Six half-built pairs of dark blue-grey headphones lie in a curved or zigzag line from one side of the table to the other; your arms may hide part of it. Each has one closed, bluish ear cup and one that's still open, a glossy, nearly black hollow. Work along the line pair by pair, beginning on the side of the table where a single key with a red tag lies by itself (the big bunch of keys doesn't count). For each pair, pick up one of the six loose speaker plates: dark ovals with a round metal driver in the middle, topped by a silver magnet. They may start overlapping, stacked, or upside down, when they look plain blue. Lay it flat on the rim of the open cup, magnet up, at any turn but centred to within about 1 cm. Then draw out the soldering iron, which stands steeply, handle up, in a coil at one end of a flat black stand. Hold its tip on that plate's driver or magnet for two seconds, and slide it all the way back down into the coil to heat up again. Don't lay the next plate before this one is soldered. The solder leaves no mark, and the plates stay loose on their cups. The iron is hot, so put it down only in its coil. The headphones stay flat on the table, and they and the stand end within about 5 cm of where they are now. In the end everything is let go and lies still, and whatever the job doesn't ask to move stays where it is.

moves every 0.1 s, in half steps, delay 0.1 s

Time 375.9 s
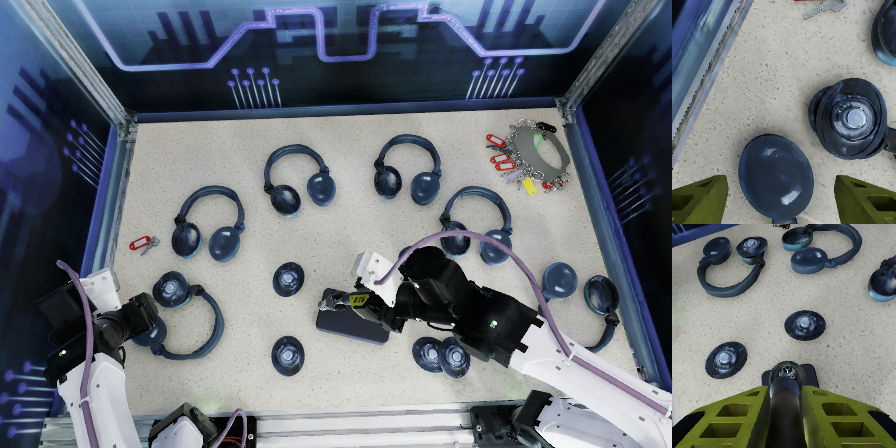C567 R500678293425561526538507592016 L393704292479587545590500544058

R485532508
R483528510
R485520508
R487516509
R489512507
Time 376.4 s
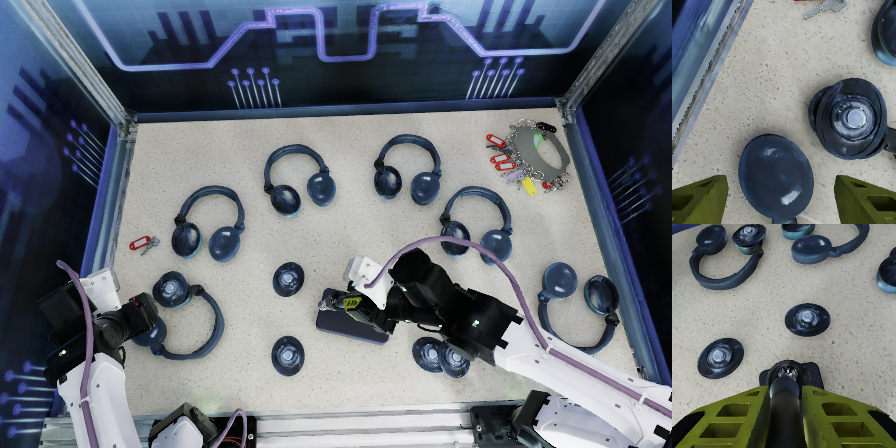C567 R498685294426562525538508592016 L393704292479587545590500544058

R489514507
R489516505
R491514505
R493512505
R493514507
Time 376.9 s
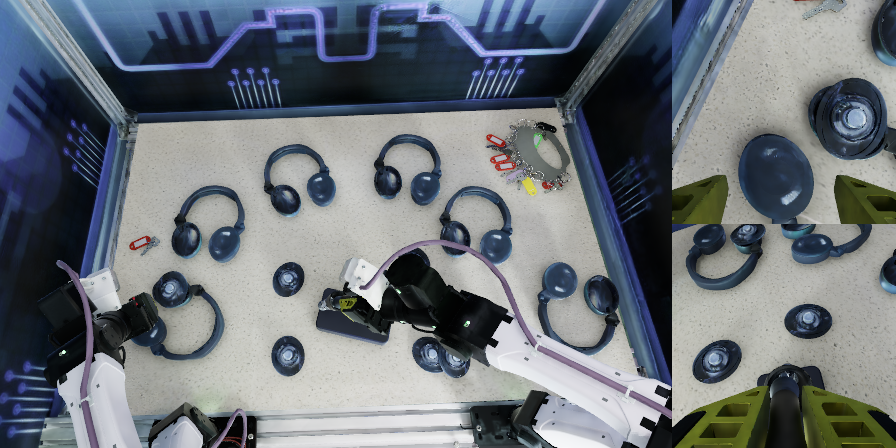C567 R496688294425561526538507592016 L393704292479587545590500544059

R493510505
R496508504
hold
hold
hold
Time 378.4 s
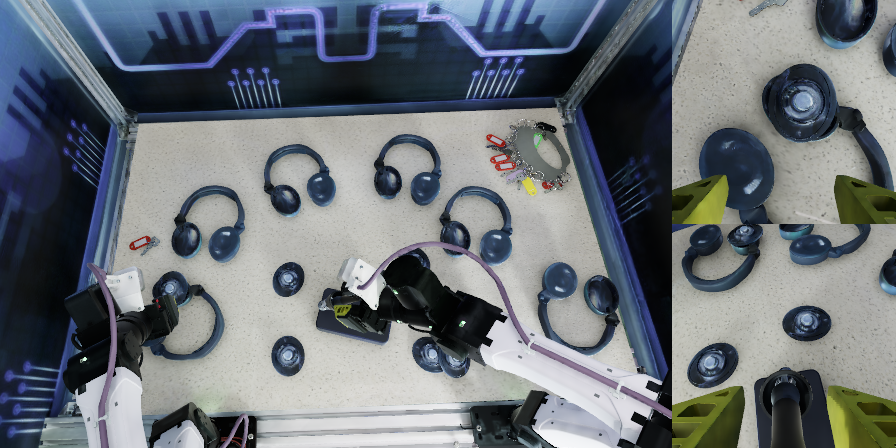C567 R495690295425561527538507592043 L406703292485586549596500529059

R506506499 L577530456484512498500
R506506499 L585532453484514498500
R504500500 L561530456486506499500
R504498500 L555530455486504501500
R504496502 L559532456486506503500
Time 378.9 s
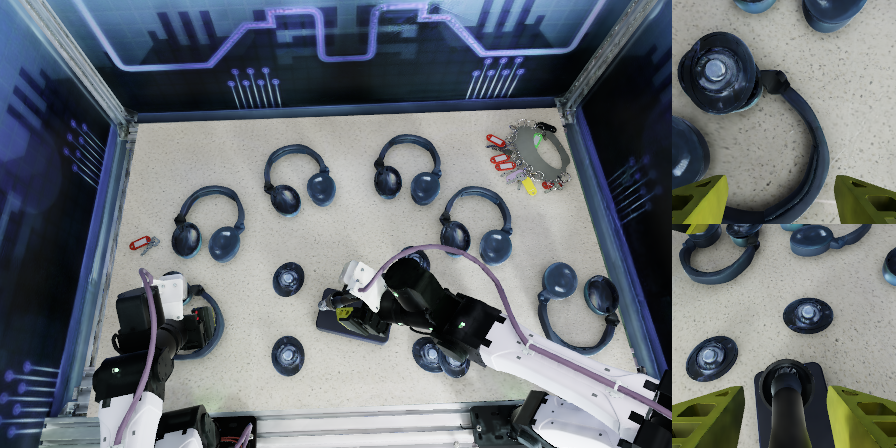C567 R496692294426562526538507592043 L422704289495587548599499513059

R504496502 L573532455486512503500
R504494502 L551528459488504503500
R504492502 L542526460487500505500
R504494502 L546526461489502505500
R502494500 L562528460489508507500
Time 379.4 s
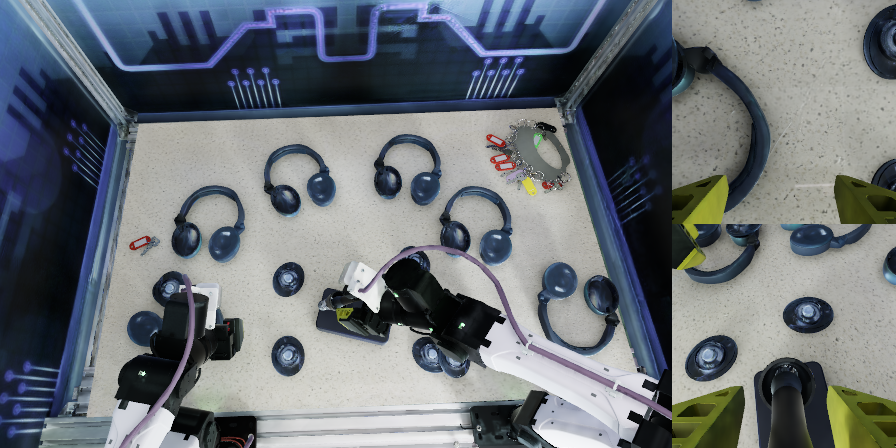C567 R496692294426562526538507592043 L438706285503589545600498498059

R502492500 L540528466489502507500
R500490500 L535530470491500507500
R500492498 L539530472491500509500
R500492498 L557530470493508509500
R500492498 L534524479495502508500
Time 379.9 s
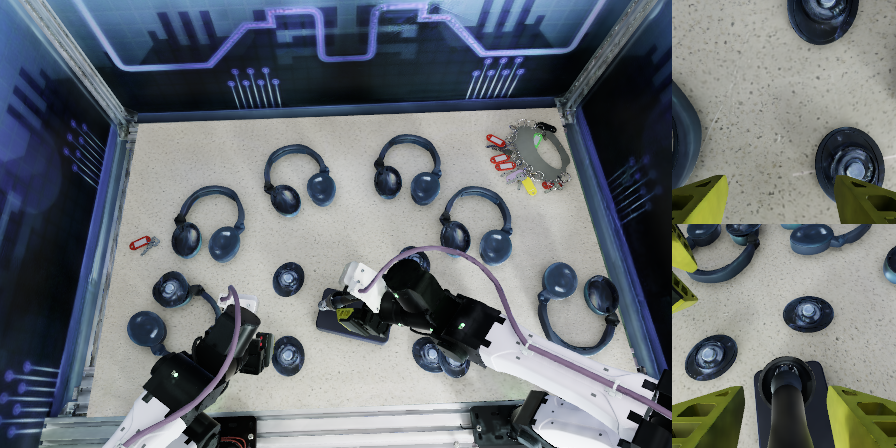C567 R496692294426562526538507592043 L453709279509591540599497484059

R500494500 L535522492502500504500
L543524496504502502500
L545524495504506504500
L539532496504504504500
L528534501506500503500
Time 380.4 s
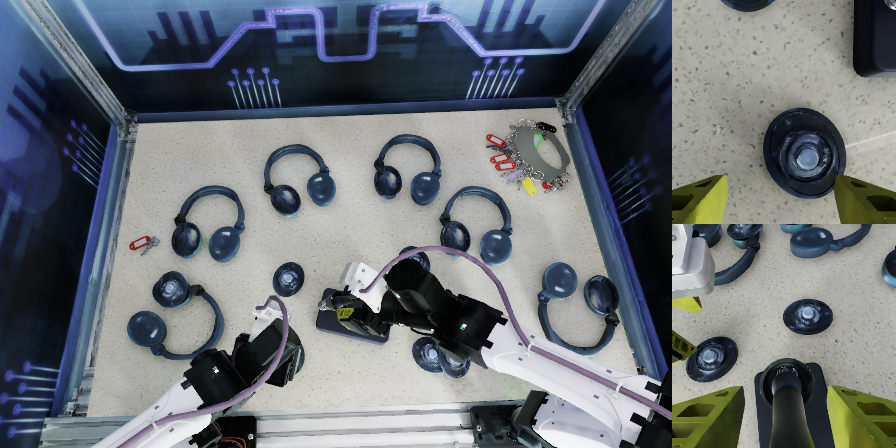C567 R496692294425561526538507592043 L464714275511593534597498475059

L522532502506500503500
L508538501506498505500
L498536502506496505500
L494534501506496505500
L492530501505496507500
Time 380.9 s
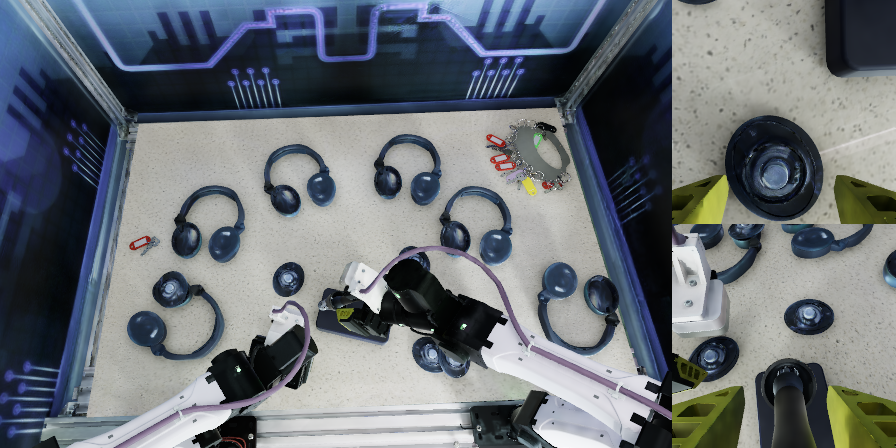C567 R496692294425561526538507592043 L469719275513593534596497472059

L490530501505496507500
L486530501505496507500
L482528500505496507500
L482524500503496506500
L484520500503496508500
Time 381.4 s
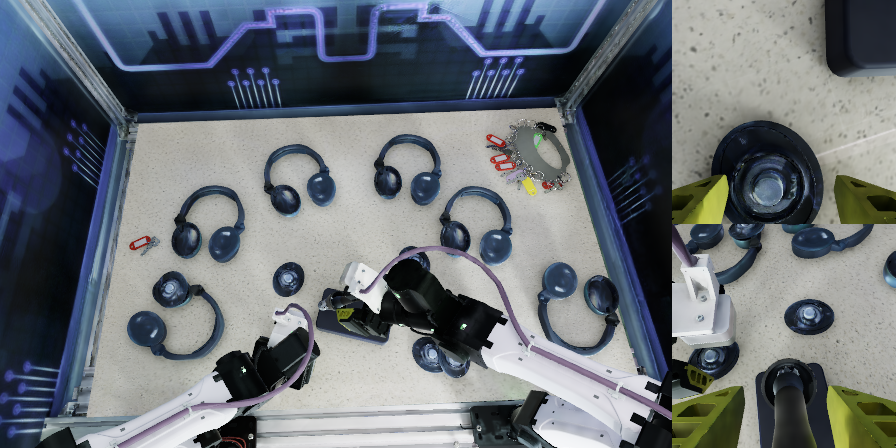C567 R496692294425561526538507592043 L470723275514593534596496472059

L482518500503496508500
L480516500503496508500
L480514500503496508500
L478514498503496508500
L478514498503496508500
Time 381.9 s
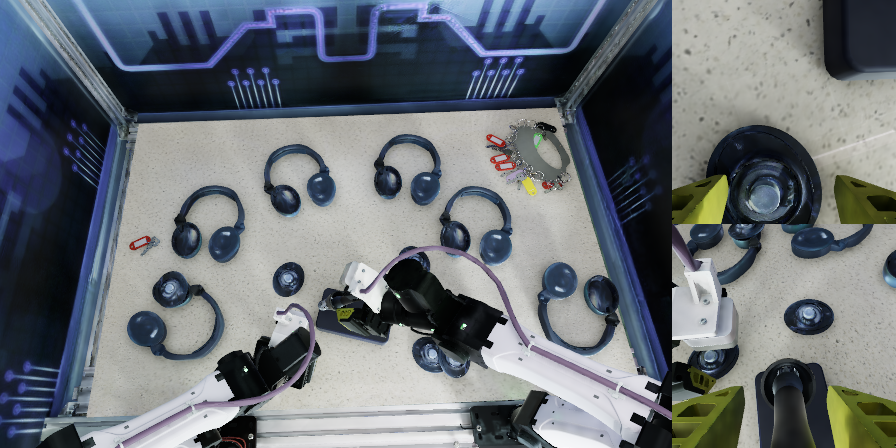C567 R496692294425561526538507592043 L471724275514593535596496472059

L478512496501496508500
L484508496501496508500
L494502499
L496500498
L496500498
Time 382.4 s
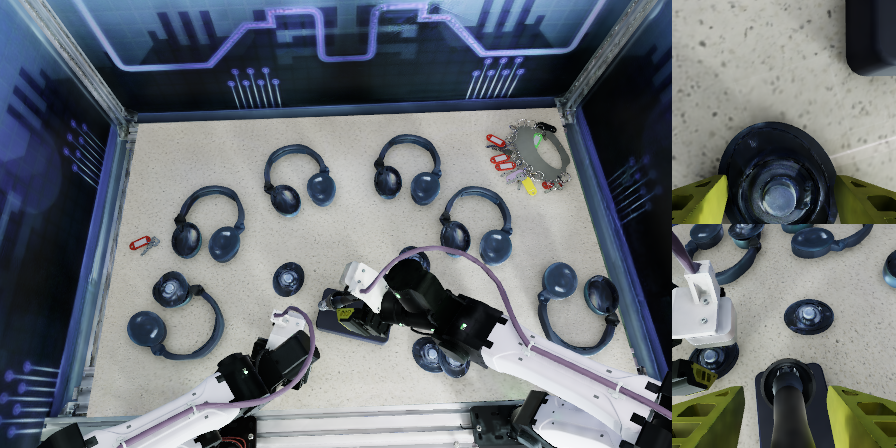C567 R496692294425561526538507592043 L469725275511592537596499473059

hold
hold
hold
hold
hold
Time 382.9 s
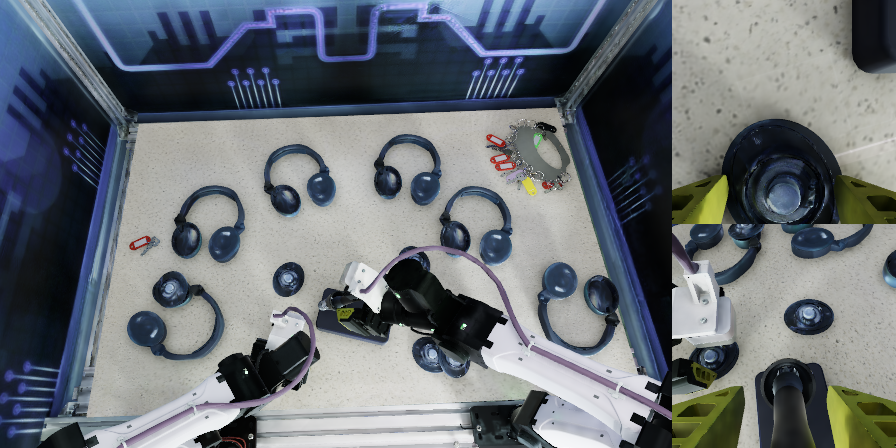C567 R496692294425561526538507592043 L468726275509593536597500474059

hold
L504498502500502498461
L504498502500502498461
L502498500500502498476
L502500500500500498476
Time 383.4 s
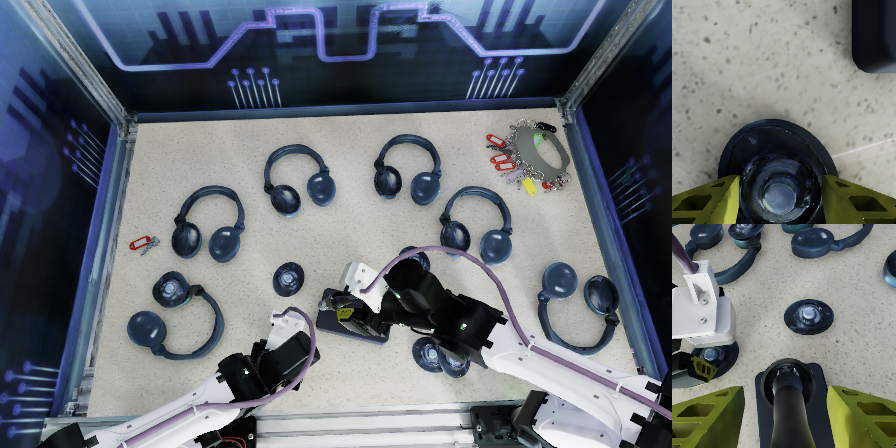C567 R496692294425561526538507592043 L468725275509593536597501474044

L502500500500500498476
L502498500
L504494502
L506486503503500494490
L508476505503500492490
L509458507505500490490
L509444509505500488490
L504432521505500488490
L491430529505496490490
L472438541503494494490
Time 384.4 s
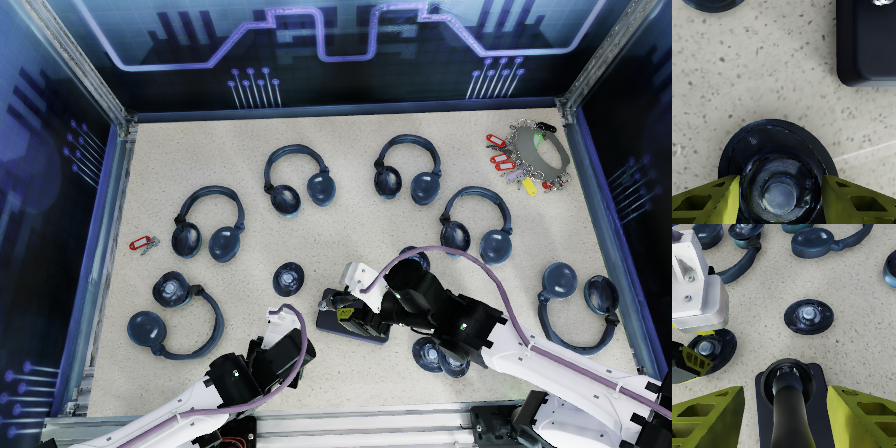C567 R496692294425561526538507592043 L468719277512591539597497476044

L459446546500494498490
L468462535
L470470537498502498490
L465476545498502496490
L456474558498498496490
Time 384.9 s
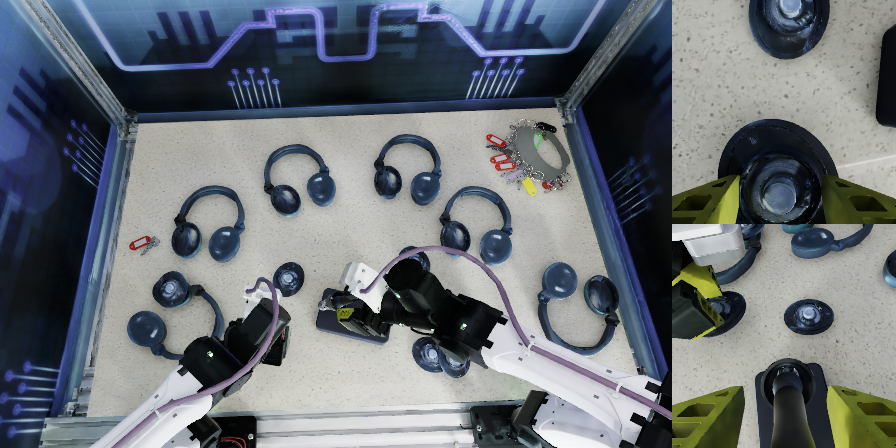C567 R496692294425561526538507592043 L458712285508591540599498485044

L457478566500498496490
L461482566500502496490
L461486568502502496490
L478482560505504494490
L479478568509504493490
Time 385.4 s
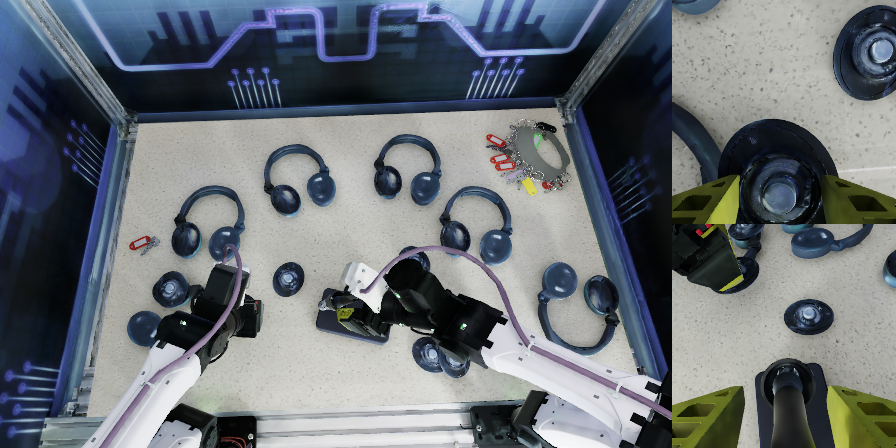C567 R496692294425561526538507592043 L445712295501593536600501496044

L472476577511502493490
L459478588511496493490
L472478576511500493490
L472478576513500493490
L468478579513500493490
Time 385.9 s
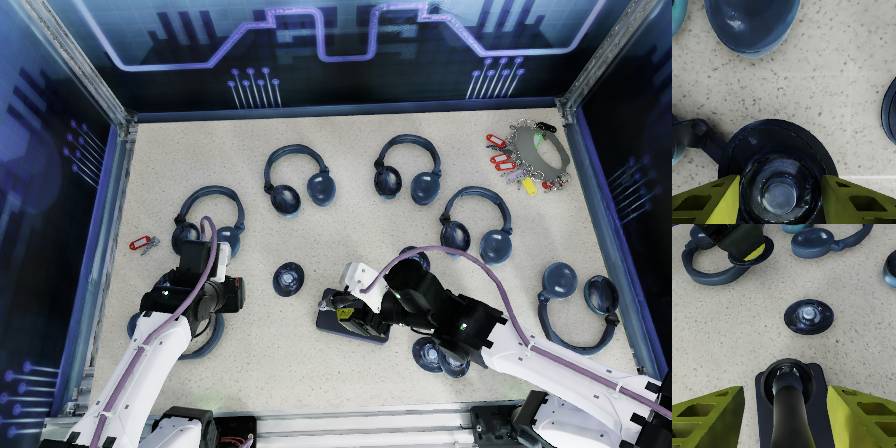C567 R496692294425561526538507592043 L435711305498594535600501502044

L455480588511494495490
L468480577511498495490
L468480577513498495490
L462480578511498495490
L448482589510494497490
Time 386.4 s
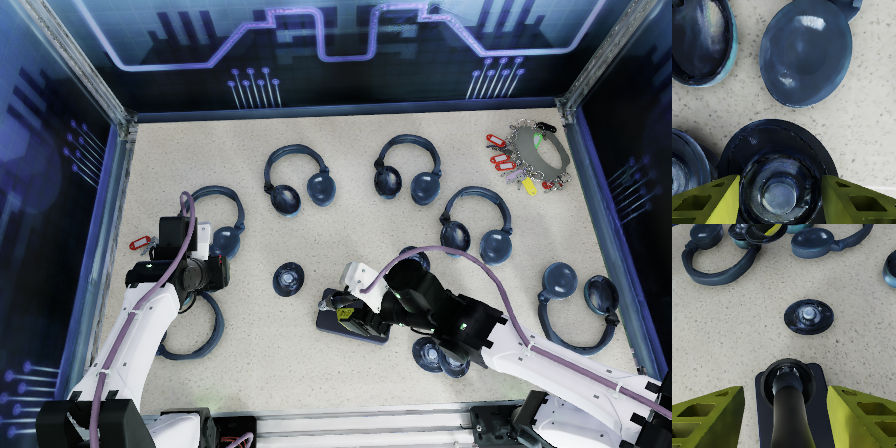C567 R496692294425561526538507592043 L426710315496594534600501508044

L462482574510496497490
L462488570510496497490
L458494574510494497490
L452498575508494497490
L454504576508494497490
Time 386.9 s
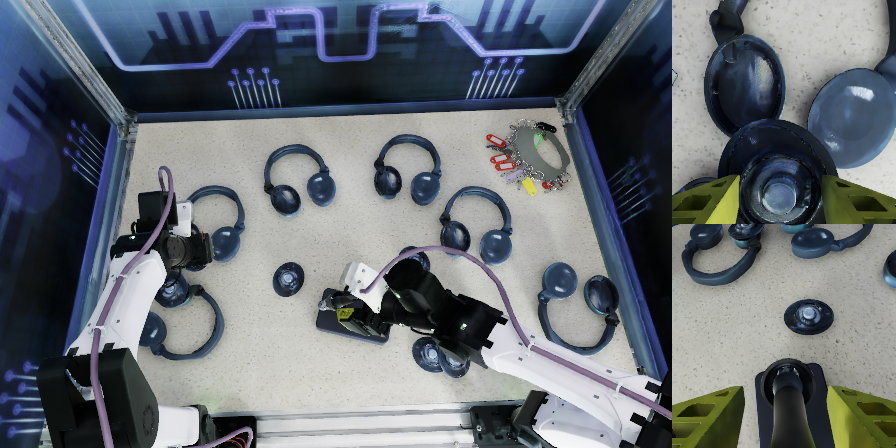C567 R496692294425561526538507592043 L416710326493594534599502516044

L461504568510496497490
L470502559510498497490
L476506552510498497490
L481508548510500497490
L485506545510500497490
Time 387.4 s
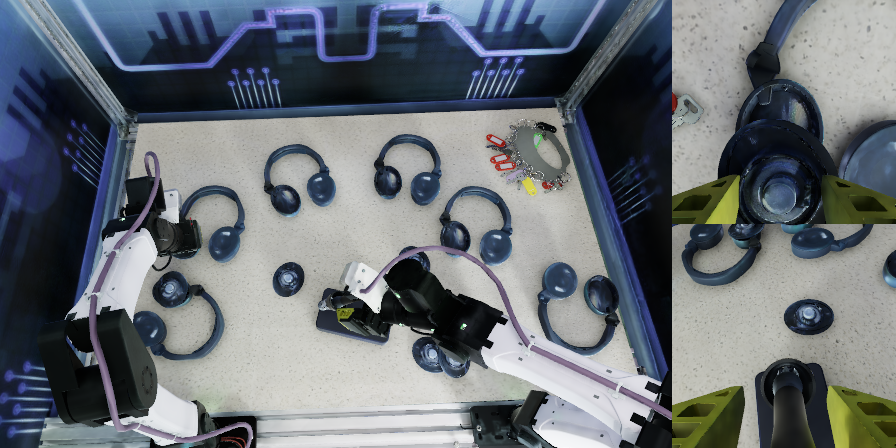C567 R496692294425561526538507592043 L409713333491594532598502521044

L490506537510502497490
L494504534512502497490
L497500532512502497490
L497500528510502497490
L498502524508502497490
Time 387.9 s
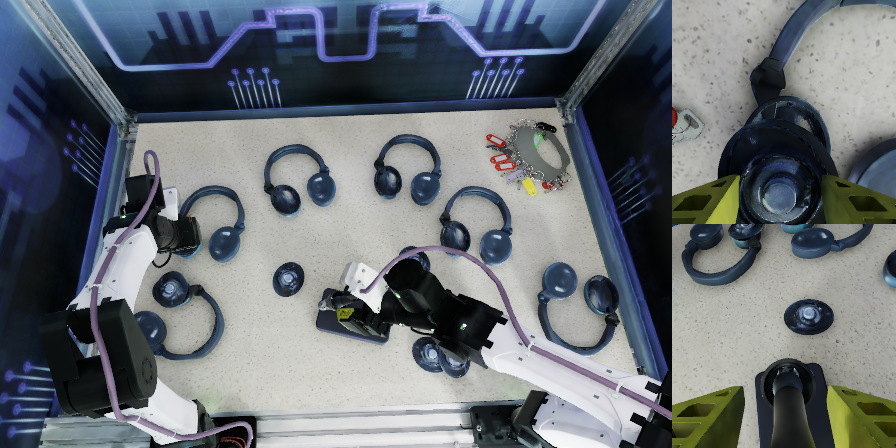C567 R496692294425561526538507592043 L408715336490594533598502522044

L498502522508502497490
L498508522508502497490
L498514520508502497490
L500516516506502497490
L501520510504504496490
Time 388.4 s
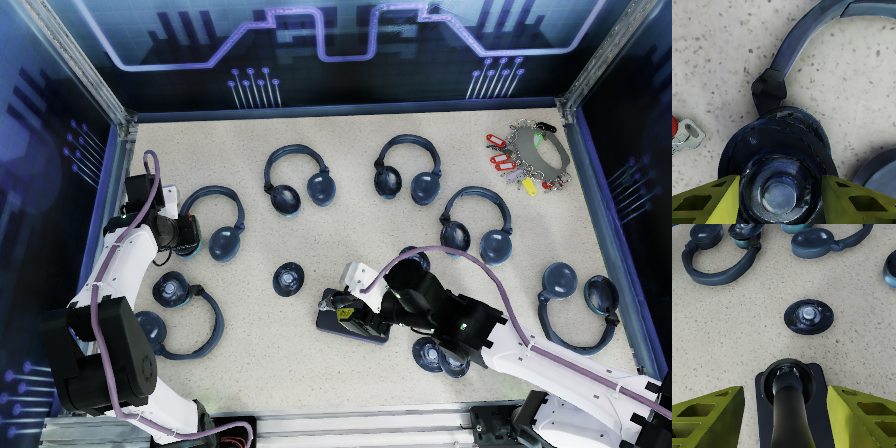C567 R496692294425561526538507592043 L407715337490593536598502522044

L503526506
L504528502
L504524502
L504516502
L504512504
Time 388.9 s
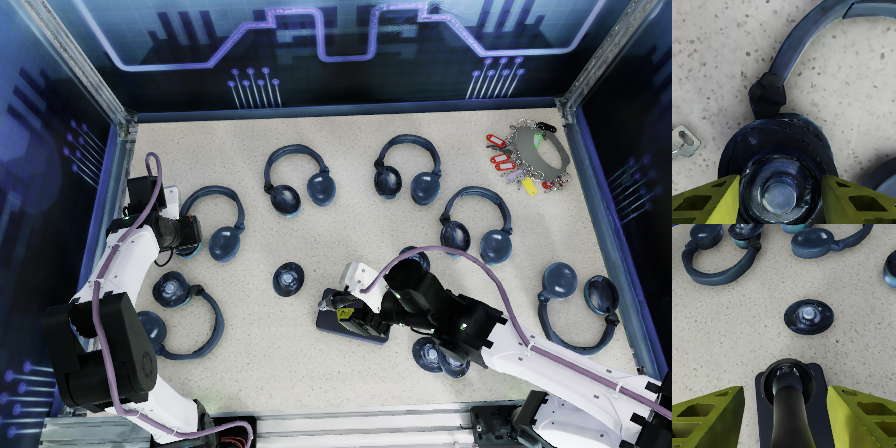C567 R496692294425561526538507592043 L407717338490593536598502522044

L504512502
L504514502
L504512500
L502508500
hold
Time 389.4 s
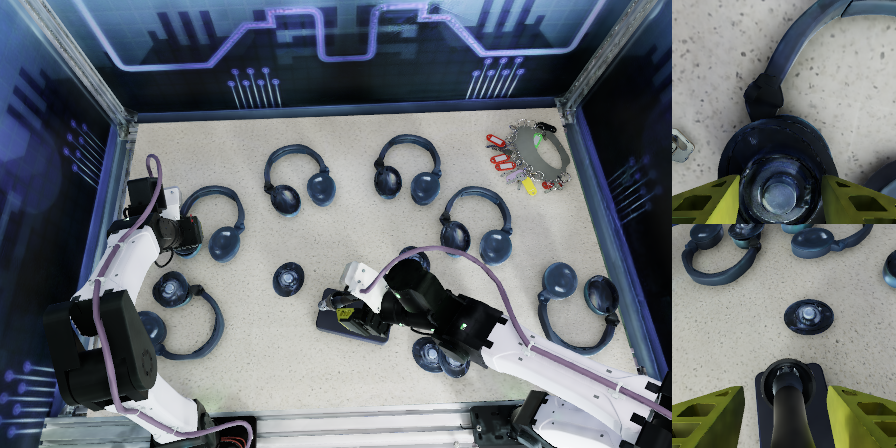C567 R496692294425561526538507592043 L408719338491593537598501521044

hold
hold
hold
hold
L500500498500498500515
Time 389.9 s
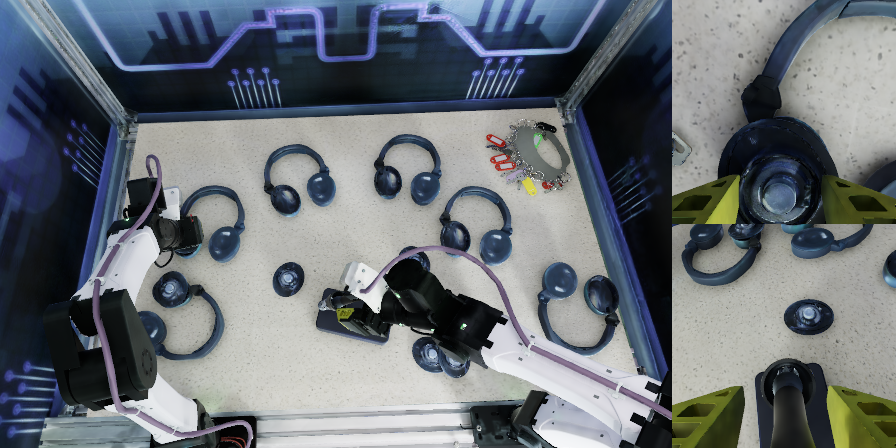C567 R496692294425561526538507592043 L408719338492592537598500520044

L500500498500498500515
L500500498500498500513
hold
hold
hold
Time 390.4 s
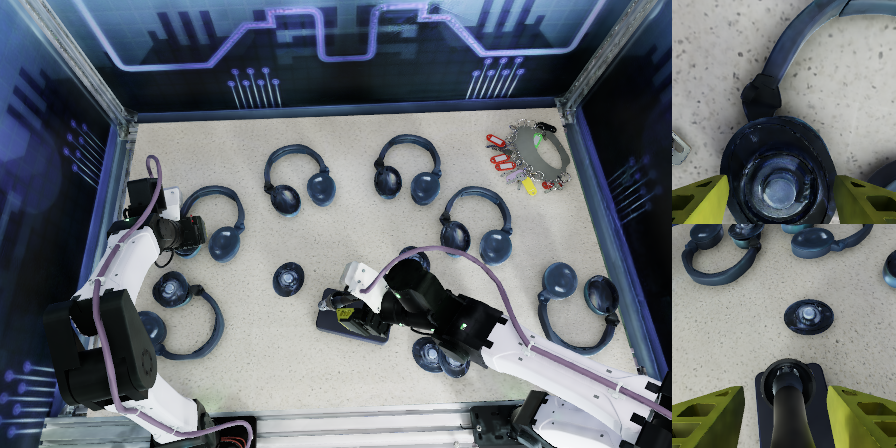C567 R496692294425561526538507592043 L408719338492592537598500520058

R500500500500500500460 L500496502
R500498500500500500460 L500492502
R502496498500500500478 L500476504504500502500
R502494498498500500485 L500462504
R508484497498500500485 L491432507508498503500
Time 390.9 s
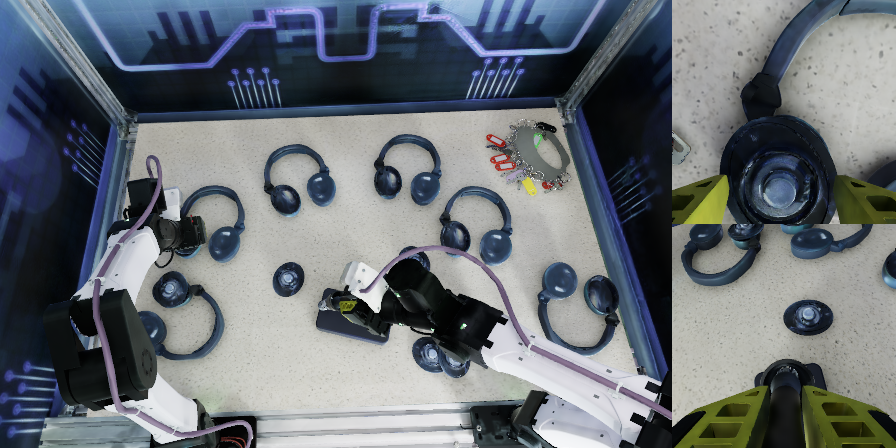C567 R496691294425561526538507592016 L408719338492593537598500520058

R511476495498500500485 L485404508512498503500
R511476495 L485404512514498503500
R515466492 L476390514515498506500
R519458490 L473388511515498506500
R519452488 L469386509514498505500
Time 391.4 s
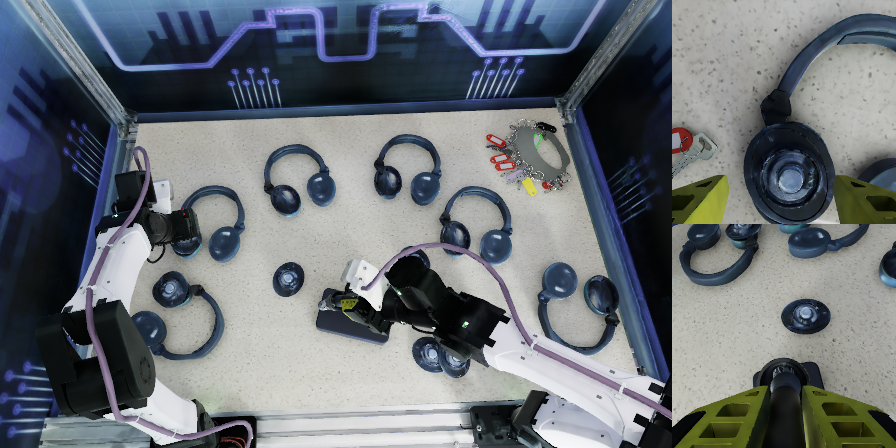C567 R497690295426561526539507592016 L405711340491591540597500522058

R526438485 L459378508517498506500
R532430481 L457374508519500506500
R540420478 L465390504517500506500
R545414477 L476406503515502506500
R547412475 L494430499510504503500
